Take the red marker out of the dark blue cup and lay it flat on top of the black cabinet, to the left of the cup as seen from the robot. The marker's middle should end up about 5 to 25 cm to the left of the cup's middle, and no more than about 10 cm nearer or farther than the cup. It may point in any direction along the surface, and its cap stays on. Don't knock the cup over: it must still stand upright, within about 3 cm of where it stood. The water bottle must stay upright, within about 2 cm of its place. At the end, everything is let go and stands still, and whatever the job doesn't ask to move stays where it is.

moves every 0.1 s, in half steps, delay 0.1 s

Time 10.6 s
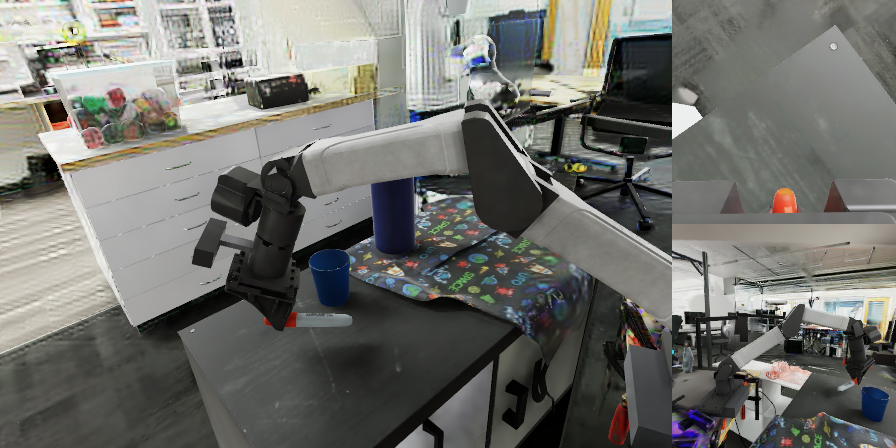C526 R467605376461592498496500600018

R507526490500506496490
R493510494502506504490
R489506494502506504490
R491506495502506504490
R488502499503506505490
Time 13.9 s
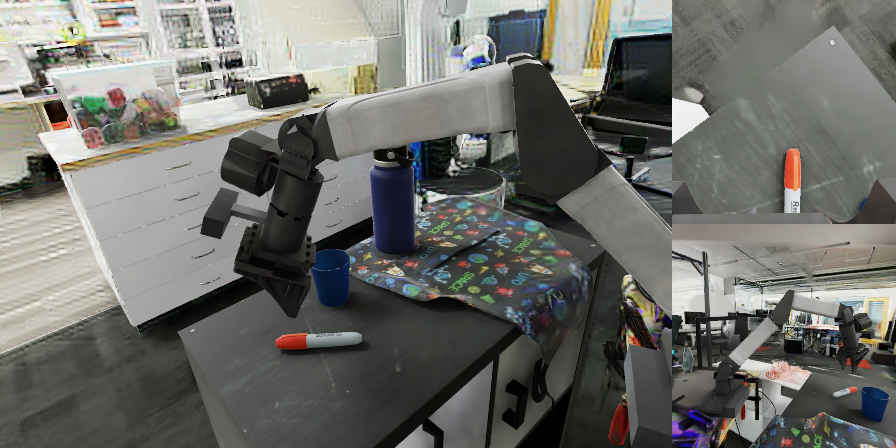C526 R474591371460592500498499600047

R522504505498502490500
R520504506498502492500
R514502507499502494500
R507500506
R504500505
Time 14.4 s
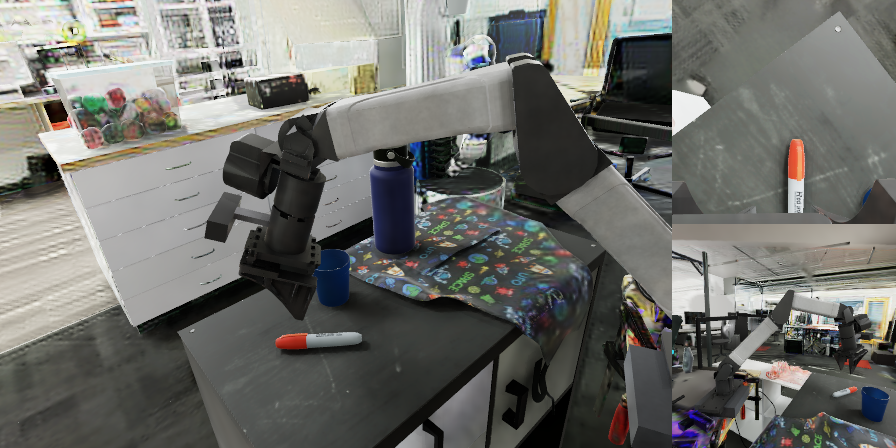C526 R477592370464593499498501600047

R498498505
R495498504
R494498505
R494498505
R494498505
R495498504
R495500504
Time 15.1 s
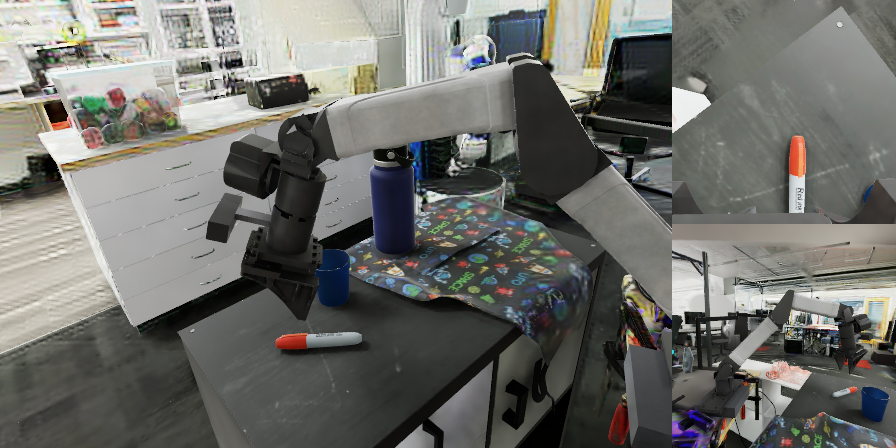C526 R478592370465594499498501600047

R497502503
R497502503
R497502503
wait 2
R501504502
R501506502
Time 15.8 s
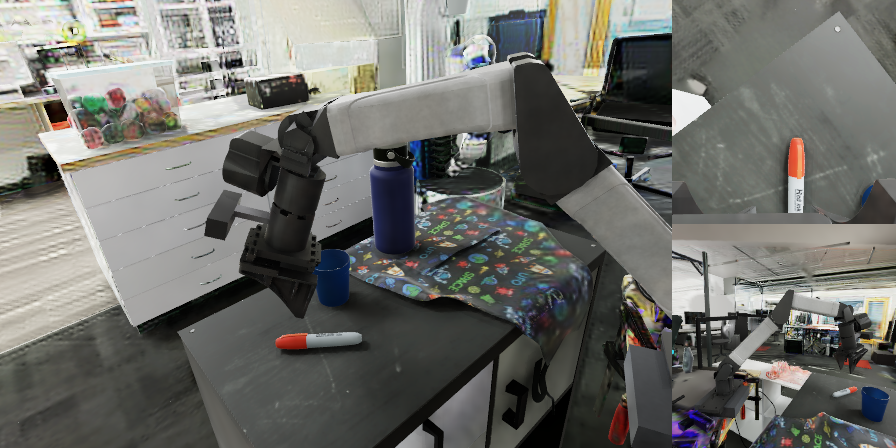C526 R477591370464593499498500600047

R501506502
R501506502
R501506502
R501506502
R500504500
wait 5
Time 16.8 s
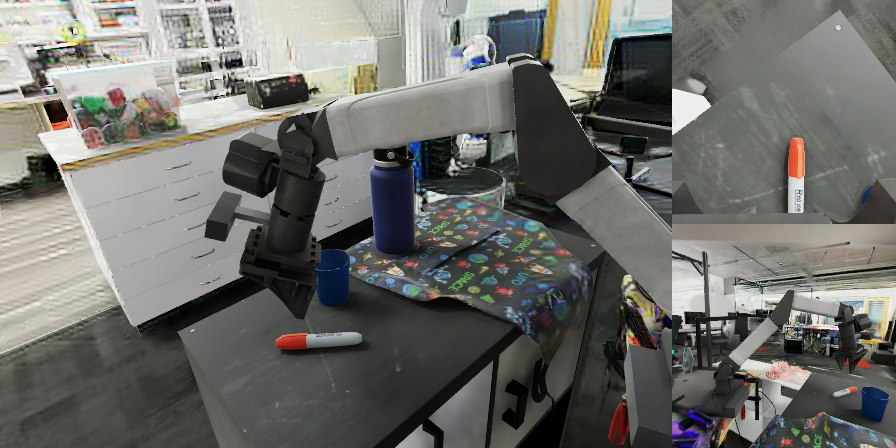C526 R477591370464593499498500600047

hold
hold
hold
hold
hold
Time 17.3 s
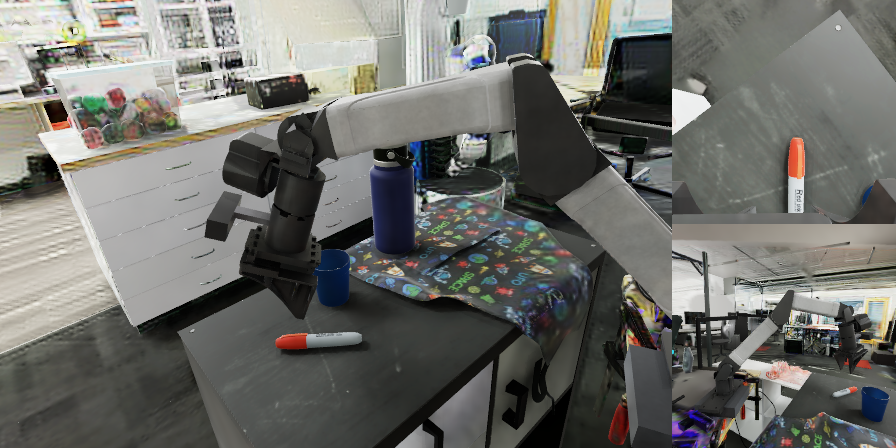C526 R477591370464593499498500600047

done
